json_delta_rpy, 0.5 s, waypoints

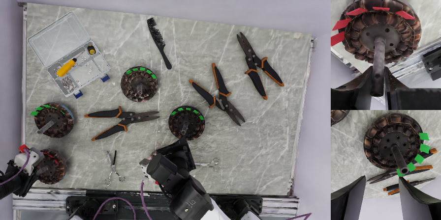R 286 -30 147, 22 -1 -98, 90 38 20, 50. L 158 480 103, 4 -22 -97, -45 -87 18, 15. Camera 477 96 804, -10 -8 -99, 5 -100 8

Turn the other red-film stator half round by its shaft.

{"right": {"position": {"x": 37.7, "y": 13.7, "z": 10.3}, "rotation": {"roll": -14.9, "pitch": 0.8, "yaw": 11.0}, "grip": 0.58}, "left": {"position": {"x": 2.5, "y": -13.6, "z": 11.3}, "rotation": {"roll": 8.6, "pitch": 2.1, "yaw": 0.8}, "grip": 0.00}}
